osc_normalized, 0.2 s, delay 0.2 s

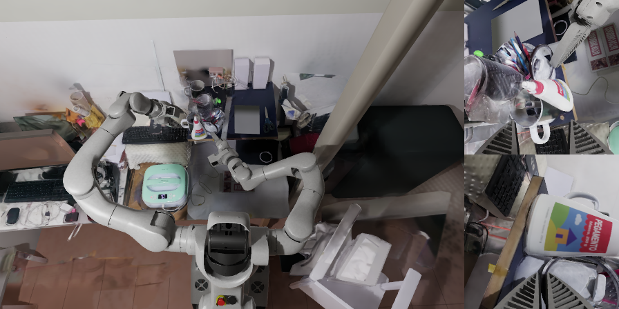R 624 114 390, 83 46 -31, 17 32 93, 6. L 593 261 567, 41 -34 -85, -87 12 -47, 58. Camera -183 -16 1597, 49 1 -87, 3 -100 0

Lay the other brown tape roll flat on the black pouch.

[-0.103, -0.021, 0.013, 0.000, 0.000, 0.000, 1.00, 0.000, 0.000, 0.000, 0.000, 0.000, 0.000, 0.00]
